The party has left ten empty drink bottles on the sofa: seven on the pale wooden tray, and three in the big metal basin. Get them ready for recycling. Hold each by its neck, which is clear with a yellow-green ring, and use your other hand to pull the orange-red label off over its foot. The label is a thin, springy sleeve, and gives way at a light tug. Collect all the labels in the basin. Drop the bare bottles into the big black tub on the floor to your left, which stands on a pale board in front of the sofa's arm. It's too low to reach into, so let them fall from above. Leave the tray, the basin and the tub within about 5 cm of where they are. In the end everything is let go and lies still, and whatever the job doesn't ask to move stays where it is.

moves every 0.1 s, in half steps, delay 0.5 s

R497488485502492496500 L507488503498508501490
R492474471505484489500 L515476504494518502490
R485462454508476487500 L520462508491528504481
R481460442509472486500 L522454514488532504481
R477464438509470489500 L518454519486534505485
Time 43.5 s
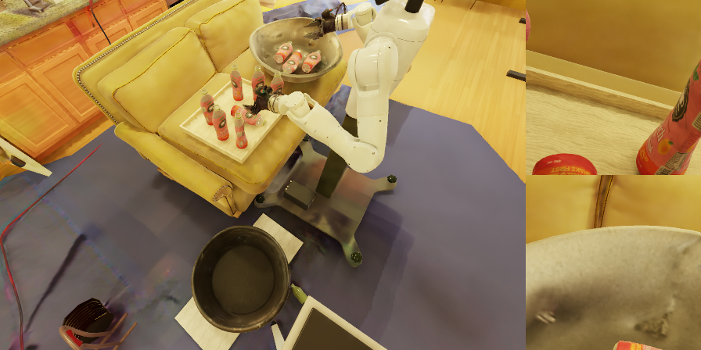C560 R555681589409533523521492597085e658681508 L479694470431536563555468577086e585669365

R476468436509470491500 L514452527487534507494
R476476436505472494500 L511460532487532507500
R475478434505472496500 L507466534487532507500
R475482434504470499500 L506472540485534506500
R474484433503470500500 L505478541485534506500
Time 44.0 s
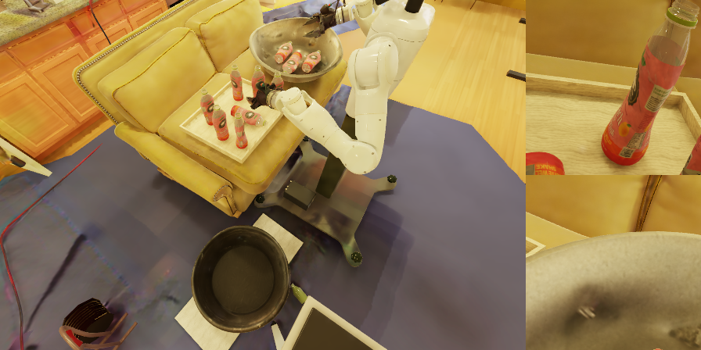C560 R551673577410542507500485599085e661678517 L485686474448541575573475564058e576663359

R473490435501472504500e504482529 L503484542485532506500
R472492434502472506500e506484525 L502490540484532504500e407444518
R473504435500472507500 L500494542482532506500e411448530
R471502435497470510500 L496498540483532507500
R483502463496482505500 L499502526491518504500
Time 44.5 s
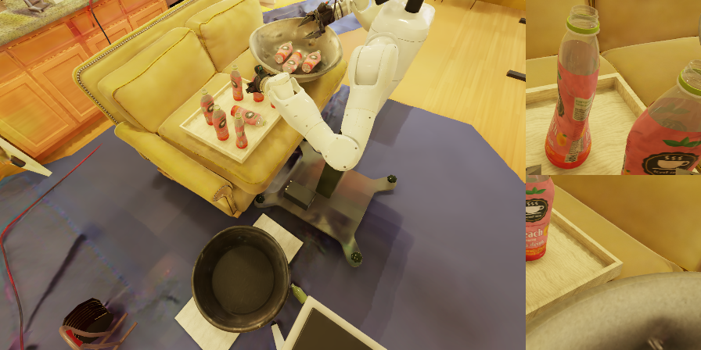C560 R545668561412545485475481595085e662674526 L488678483470548582590486541056e556654358

R484504467497486507500e501494512 L496502522491516501500
R480504462498482511500e501492512 L500506524488520504500
R482510461497482507500 L496502525491518504500e458482535
R488506479498490504500 L499502516494510502500e476480518
R488502484499492506500 L497506510494508502500
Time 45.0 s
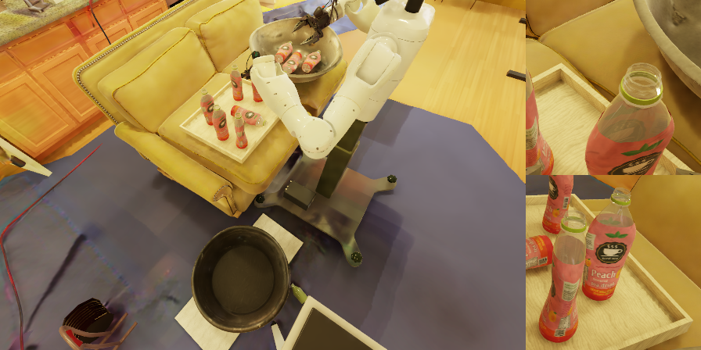C560 R539668546415539465455479587085e660672531 L488676492488558581598494518056e537645364

R487504482497490507500 L500508510494510502500
R486504481496490505500e495494511 L498506511494510502500
R488504487496492505500e499492513 L500504510496508501500
R490506490498494504500 L499504508496506501500
R490506490498494504500 L500506507496506501500e485484511
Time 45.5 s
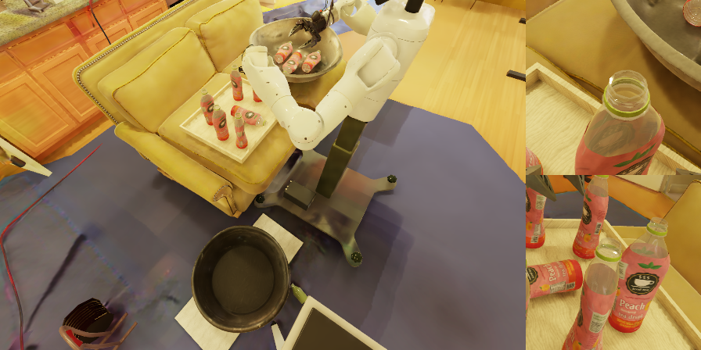C560 R535668539417533455447476581085e659671533 L488677497497564577600498506056e530643371

R489502488498494504500 L499504508497508502500e485482511
R492502489498494504500 L497506507497506502500
R496502491e500494507 L498504504
R498500497e505492506
hold
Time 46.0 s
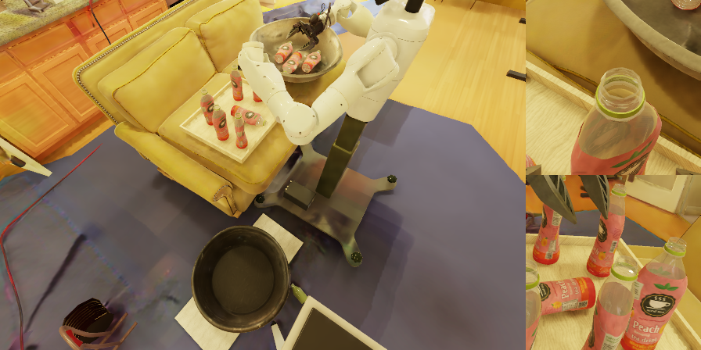C560 R532669536419528449443475578085e658671534 L489678499502567575600499498056e526642375

hold
hold
L501508522
L502516543
L502524550
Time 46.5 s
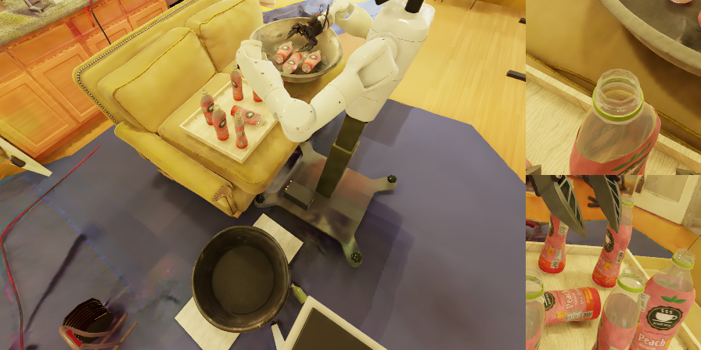C560 R531669534420526447441475577085e657670535 L488679500503568574600500496056e524640378

L499530547
L498534546
L501534546
L500528537e491502529
L501520529e491496521
L497510512498500501490
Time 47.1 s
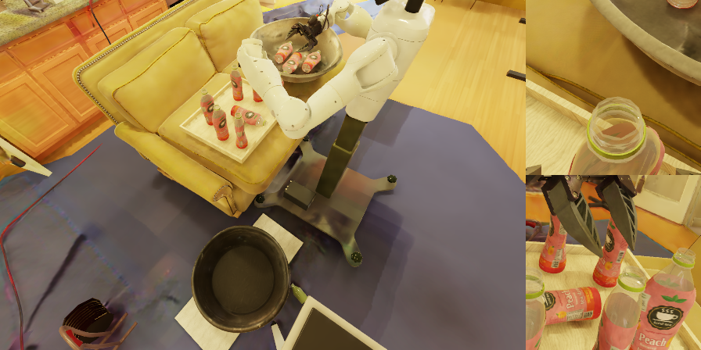C560 R531669534420526447441475577085e657670535 L489683509503568574600500496056e522643384

L501504504500500500490
L498500501500500500481
L500500500500500500481
L500498500500500500481
L500498500500500500481
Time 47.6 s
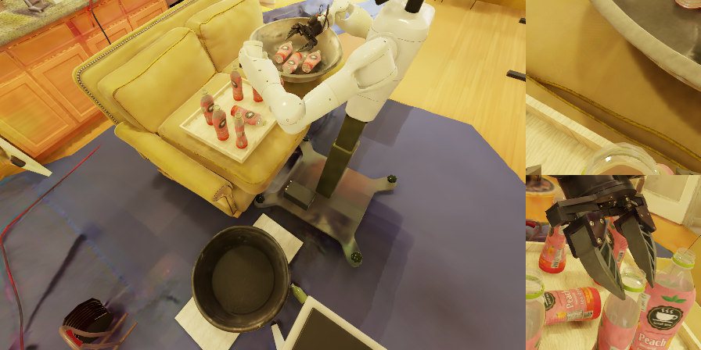C560 R531669534420526447441475577085e657670535 L489689517503568573600500496054e521645390

L500500500500500500481
L500500500500500500481
L500500500500500500490
L500500500500500500490
L500478500504502499490
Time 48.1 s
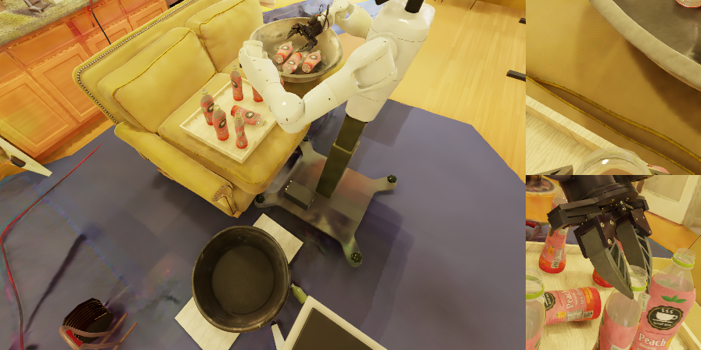C560 R531669534420526447441475577085e657670535 L489689517503568573600500496030e520645391

L501456502508502497490
L500436500517502490490
L504432499526504484490
L502444496529504482490
L504454495529504482490
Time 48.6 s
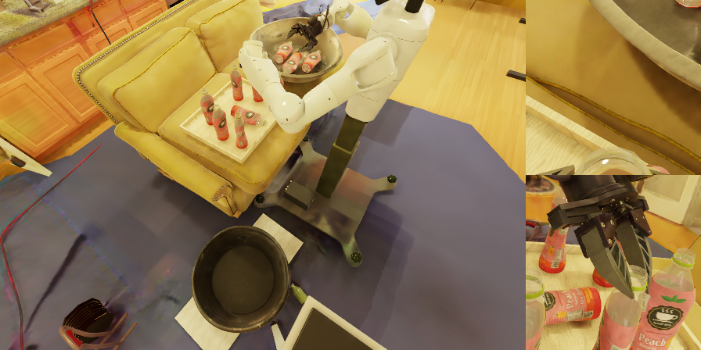C560 R531669534420526447441475577085e657670535 L489688517504568574600499495029e521645390

L510458493528504480490
L513458491528504480490
L523460488528506480490
L528464485528506480490
L537470483528504480490
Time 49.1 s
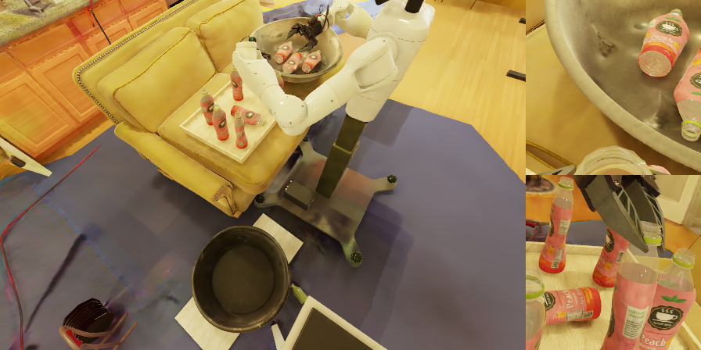C560 R531669534420526447441475577085e657670535 L491673518515549586599488489029e522645386

L542476482528504480490
L531488488516504488490
L529478489516504488490
L537456486524506482490
L529460489522506482490
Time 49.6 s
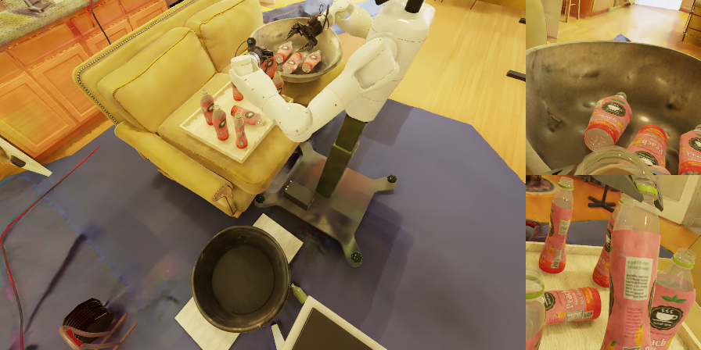C560 R531669534420526447441475577085e657670535 L497663516526525593595476480029e526649382

L511466495515504487490
L502478499508502494490
L499496498
hold
hold
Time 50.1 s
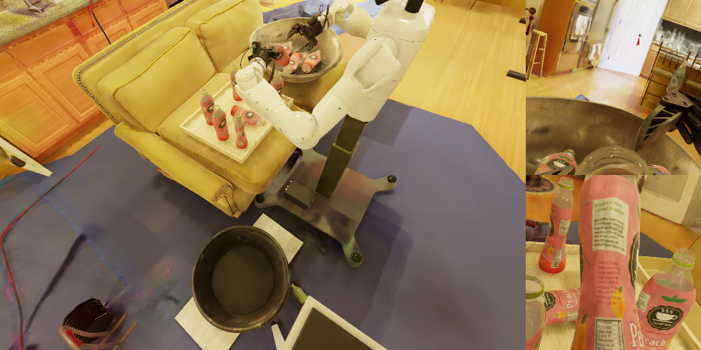C560 R531669534420526447441475577085e657670535 L507654512532500595589466470029e531653378

R484508484
R466516470
R454518459
R452516461
R461512469
R471510477499500498500
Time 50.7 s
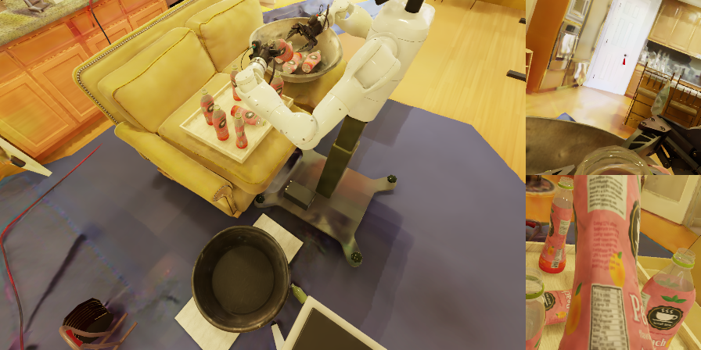C560 R530670534419526447441475577085e655671535 L507651512533496594588465468029e531654378

R485504489499500498490
R496502495499500498490
R500500500500500500481
R500500500500500500481
R500500500500500500481
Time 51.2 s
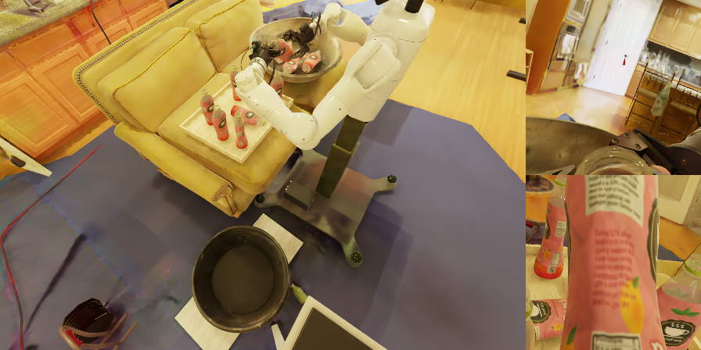C560 R520674526420526447441475577085e650673535 L507651512533496594588465468029e531654378

R500500500500500500481
R500500500500500500481
R500500500500500500481
R500500500500500500481
R500500500500500500490
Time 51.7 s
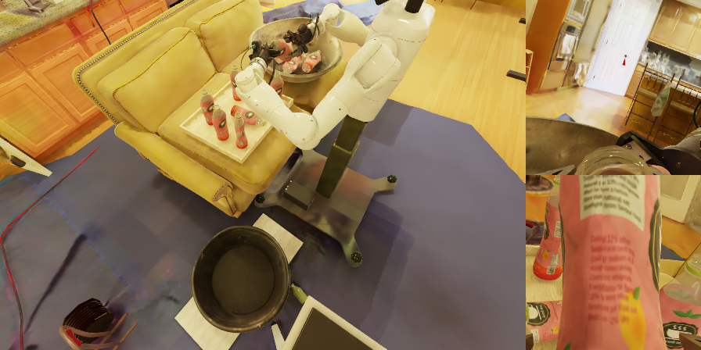C560 R519674526420527447441476577055e649674535 L507651512533496594588465468029e531654378

R500500500500500500490
R502504503500500500490 L493490493
R505510506 L487482485
R511518515 L472464468
R516530526 L460448458
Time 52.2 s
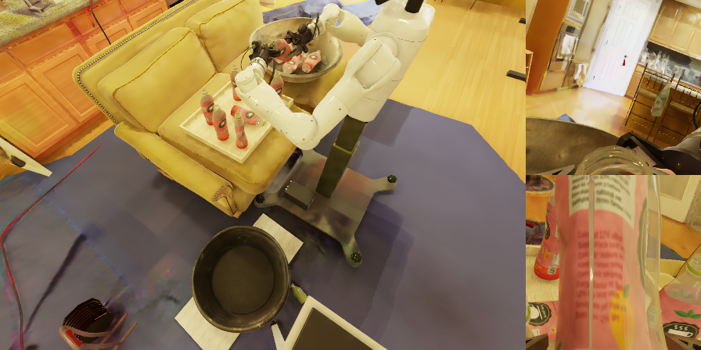C560 R519674525420527446441476577049e649674535 L507651512533496594588465468029e531653378

R514536529499504496490 L457444464505496504490
R516532518499500496481 L464448467
R517534520499500496481 L459446460
R515534521501502494481 L458446466
R518538522501502494490 L457442464
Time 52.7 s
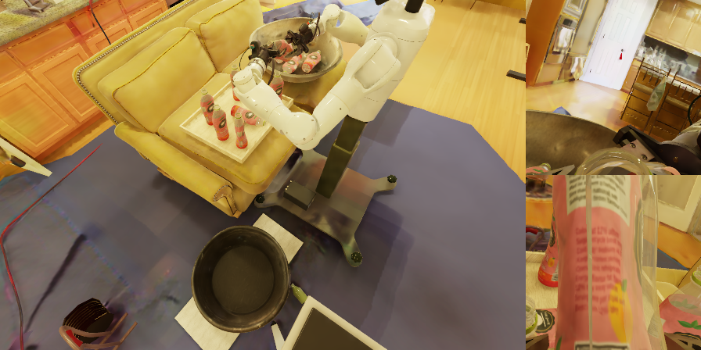C560 R520674526420525445440475576048e650674534 L506649508534498594587464467029e531652377

R518536519500500497481 L459442460
R517534517499500496481 L460448465
R517530517500502493490 L468466456498494504490
R514516512500502497481 L481492442490496503490
R517512513500504497482 L487506433484496504490
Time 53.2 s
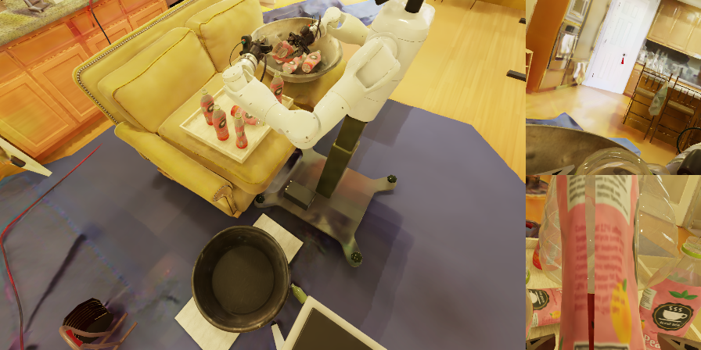C560 R523679530419524446441475577041e652673534 L498639500534497594587464467029e530646373

R520510510498504494483 L492516434482496506490
R520506510500504493486 L497524434482496506490
R519502509500506493491 L498526435482494506490
R520500508499506491491 L498526435480494507490
R520500508499506491491 L499526437480494507490
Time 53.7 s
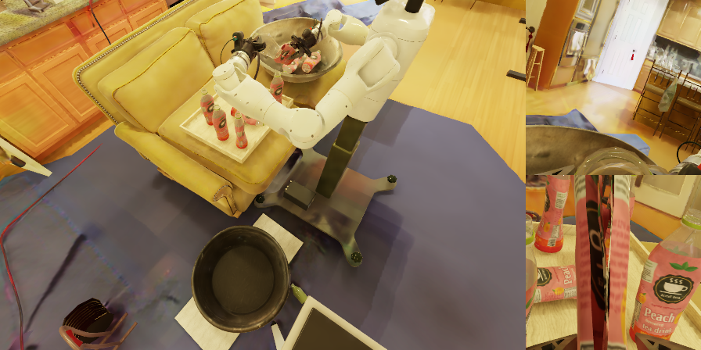C560 R527685534419527448442477578019e655673533 L490633487531503595590465472029e531638367

R520498510500506490490 L499528437482494506490
R521498509500506490490 L499532437482494506490
R520496508500506493490 L499534437480494507490
R520498508499506491490 L500536438480494507490
R519498509499506491490 L500536438482494506490
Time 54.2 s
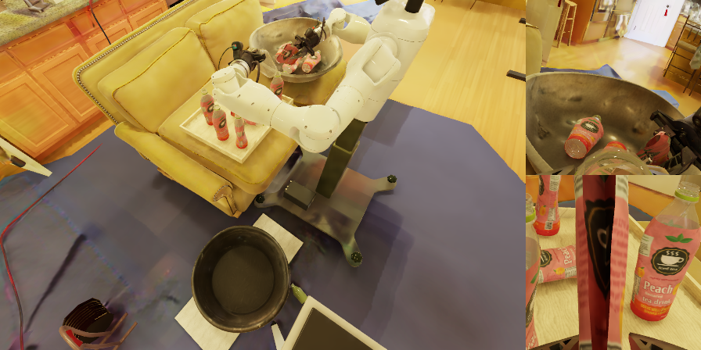C560 R531686537419532452445482581019e659671532 L489640470525521595593466483029e537625357

R519496509501506492490 L499538437482494506490
R520498508500506490490 L498538435482494506490e526428501
R520496510499504491490 L499534437482494506490e525432504
R520498510499504491490 L499538437482492506490
R519500509500504490490 L497538438482492506490
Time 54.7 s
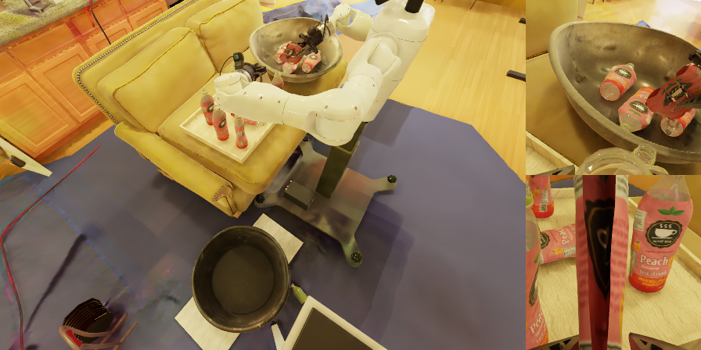C560 R536685540419539456448487585019e663669532 L487647454517537591596471494029e545606351

R520498508500504490490 L496536436483492507490
R520498508499504491490 L494534437484492509490
R519500509499504491490 L496534436483492507490
R519502509500502490490 L497534438483492507490
R520502510500502490490 L494534437483490510490
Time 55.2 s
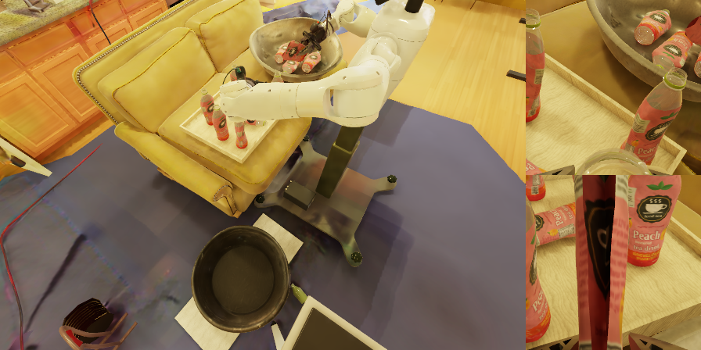C560 R540685542420545460452491587019e666667533 L486655439509551586597477503029e551592351

R520502510499504488490 L495536435483490510490
R517502510497504490490 L496534439484492509490
R517502510499502491490 L496534439486492508490
R518506512497502490490 L494534437484490509490
R517508513499502488490 L494534437484490509490
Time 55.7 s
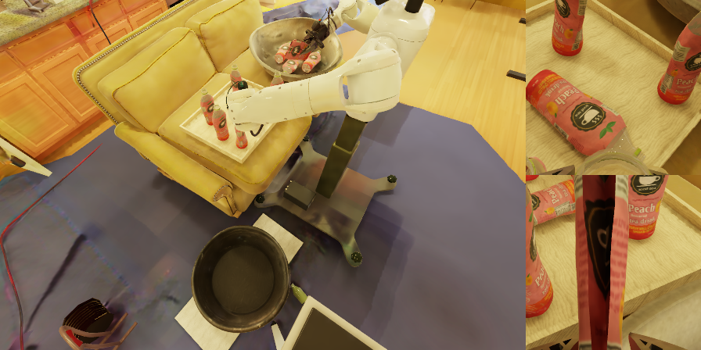C560 R546686546423552463455496589019e669664534 L484665421497565576598487515029e557584352

R515510511499502488490 L497534441486492508490
R515510511499502488490 L496536439485492511490
R515510514499502491490 L494534437485490511490
R513512515499502491490 L496534439487490509490
R515516514499502488490 L494536437485490511490
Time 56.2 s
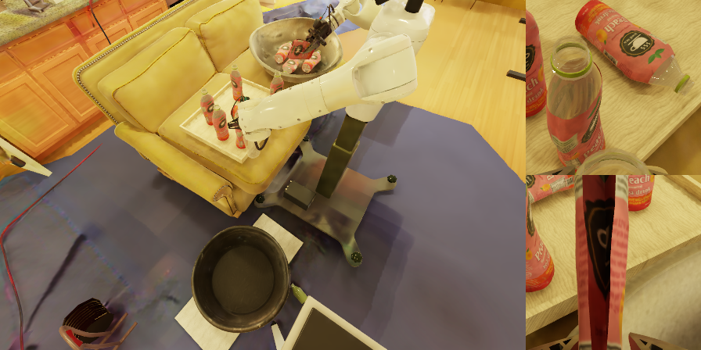C560 R550687549427559465458502591019e670661537 L482674405486574565597498524029e562579353

R513514511499502488490e505474521 L496534439485490511490
R510514510499502488490e504472522 L497534441487490509490
R513520511498500487490 L496536439485490511490
R511520509499500488490 L496536439485490511490
R509518509497502490490 L496536439487492509490
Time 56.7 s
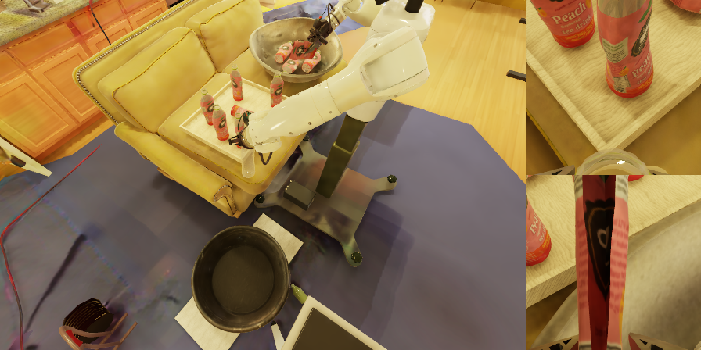C560 R553690552432565466460506592019e670657540 L480683389473580553595511531029e565576354

R507520507497502490490 L494538437487490509490
R506520508499500488490 L493538439488490511490
R505520506498500487490e493472525 L496538439487490512490
R505520506498500487490e493470525 L496540436487490512490
R507522507499500488490 L497538441487490509490
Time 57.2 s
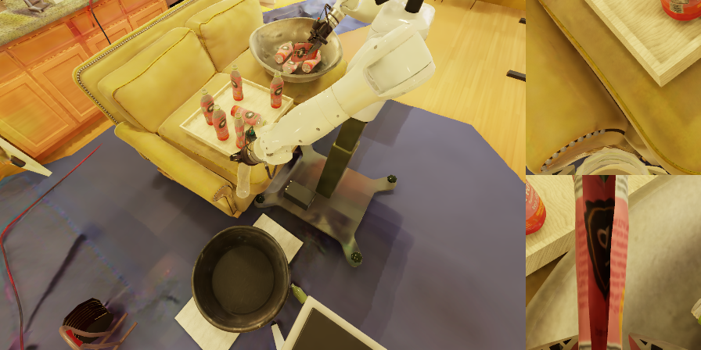C560 R556694555438571466463511592019e670652545 L477691374461583540590525536029e565576354

R506522505497500490490 L496538439487490509490
R505522504496500488490 L492538434487490512490
R505520504498500487490 L494538437487490512490
R504520502499500488490 L494538440487490512490
R503522500497500490490 L493538439487490512490
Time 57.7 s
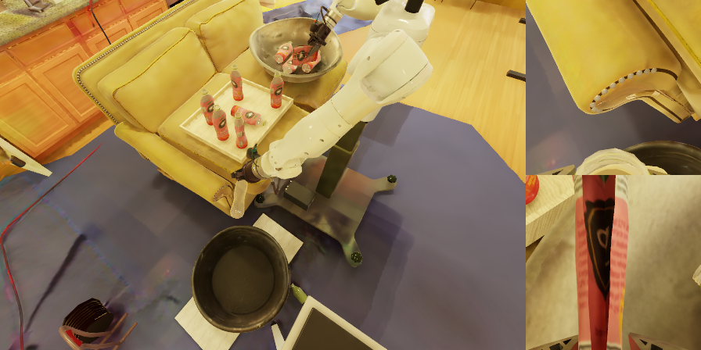C560 R557699557445576466464516592019e668648550 L475700358449582527583539540029e564578353

R503514500498500494490e492480516 L501526460492494506490
R503512500498498494490e490478517 L500520463494494505490
R504514502499498491490 L492520459491494509490
R503516500499500491490 L496524461491494509490
R501508502 L500514476495496504490
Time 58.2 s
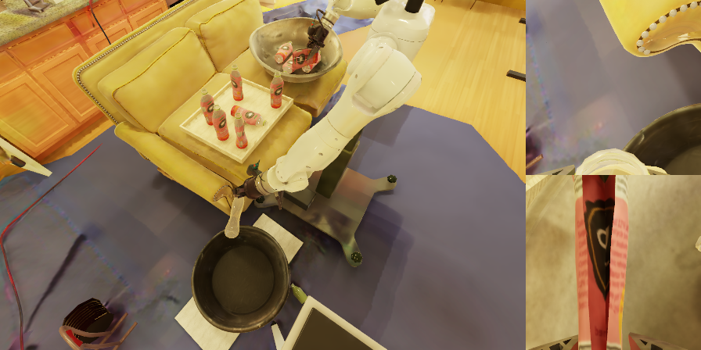C560 R558704558453581465467521592019e664645553 L472709343438577513574553541029e560584351

R502506499499498496490 L500512480497496502490
R502508499 L498512480496496505490
R502508499499500496490 L499514478495496504490
R503506500e496486508 L499510481
R502504499498500497490e494484509 L498508484497498502490
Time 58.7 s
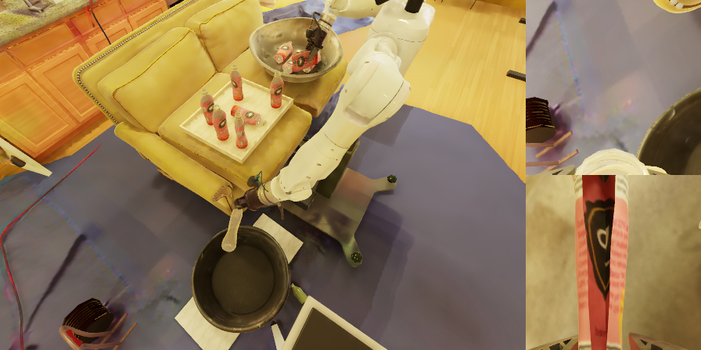C560 R558706559457583464468523592019e662642556 L471714336433574506569560541029e557589349

R504506502 L498508484498498504490
R502506499 L501510487497498502490
R502506499499500496490 L499508486497498502490
L500506490
L503504493
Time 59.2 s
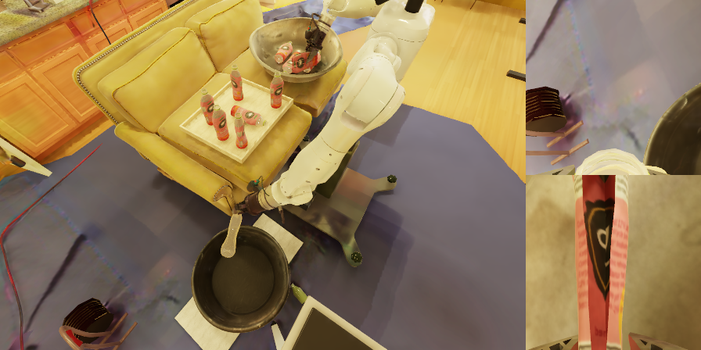C560 R558708558459583463468525591019e660642557 L470716332431572502567563541029e556592349

hold
hold
hold
hold
R500502500500498500540 L500500500500500500527
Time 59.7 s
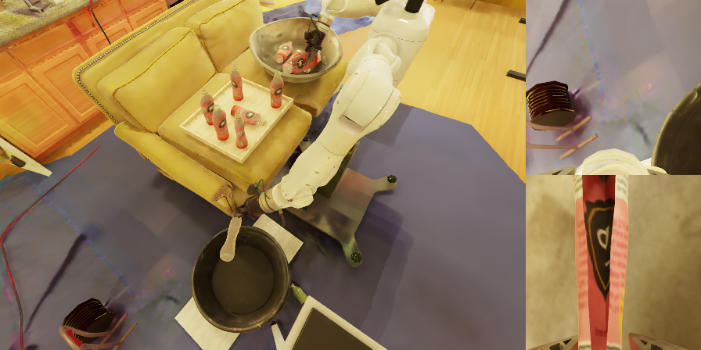C560 R558709559461584463469526591019e659641558 L469717329429571500565565540029e555594348

R500506500500500500540 L500500500500500500527
R498504501500500500540 L503498518502500499519
R500502500500500500536 L503494535502502496500
R501488502504498505523 L504490556505504494500
R502478503504494509510 L505488568508506494500
R505468504507492513500e525456504 L508488576510506493500
R507468503508492514500e530448503 L509486575509506491500
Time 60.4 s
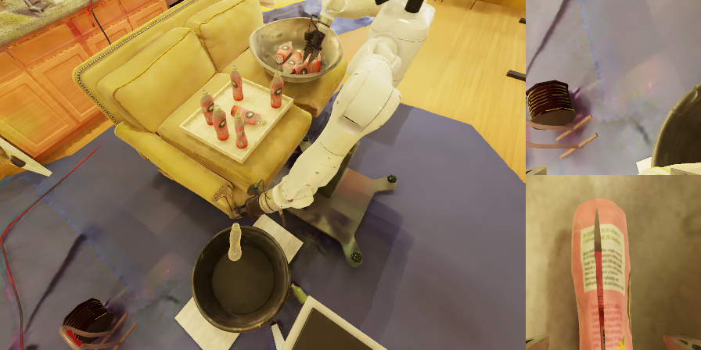C560 R558710559462584463469526591061e660640558 L470718329430571500565564541054e555593349

R508466501509490513500 L509484575510506493500
R506466498508490514500 L509484575510508493500
R502462496508490514500 L511486573510508493500
R504462492506490515500 L508482573508506494500
R501460487506488518500 L511482573510506493500
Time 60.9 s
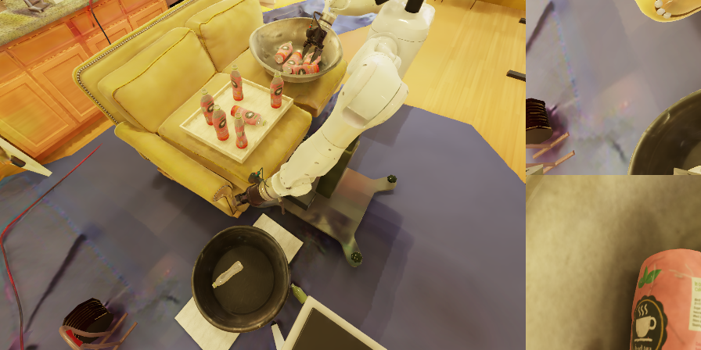C560 R559705559457582463463521591084e663637557 L472716343434575506570559541055e557589349

R499460486504490516500 L510482576510508493500
R497460482504490516500 L513482572508506494500
R498460480504490516500 L513480572508506494500e500482510
R494462475503488518500 L514480574510508493500e500482510
R493462473503488518500 L515482573510508493500
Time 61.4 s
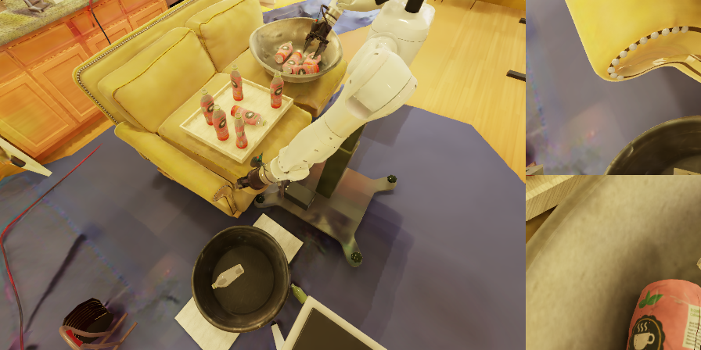C560 R560696558449579464453510588084e669634555 L475712360440578515576551541055e560584351

R491464470502490516500 L517484572510508493500
R488466467502488516500 L517482572510508493500
R487468465499488516500 L516480570509508496500
R485470466496490515500 L516478570509508496500
R485474469498490514500 L519480570510506493500
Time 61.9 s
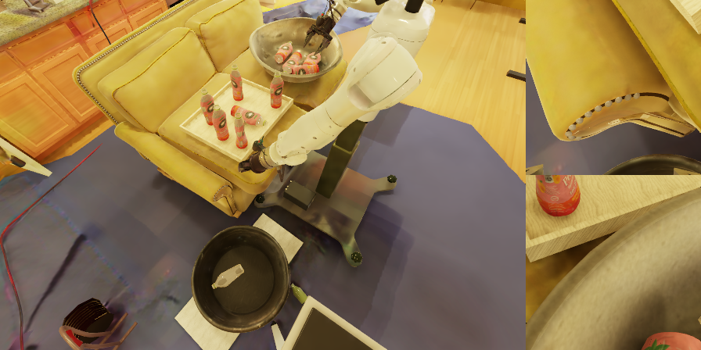C560 R559685552441571461444499583084e673640549 L478708380446580526582542540055e561580352

R487478468498490511500e501494502 L516478570508506494500
R485480469497492510500e501492504 L517478572509508496500
R485486472497492510500 L520478572511508495500
R485486472495492511500 L520478569511508495500
R483486470494492509500 L519478570509510496500
